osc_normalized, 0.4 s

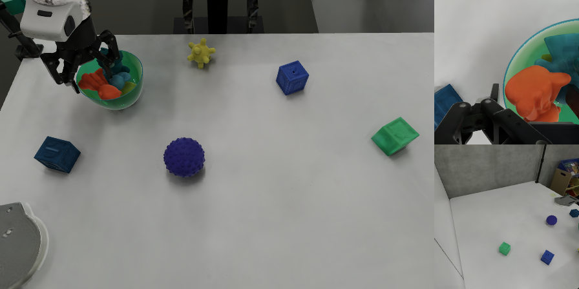R 497 -307 85, 9 -11 -99, -63 76 -14, 75. Camera 915 -34 567, -47 0 -88, 2 100 -1

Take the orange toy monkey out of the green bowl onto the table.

[-0.002, 0.000, -0.001, 0.000, 0.000, 0.000, -0.72]
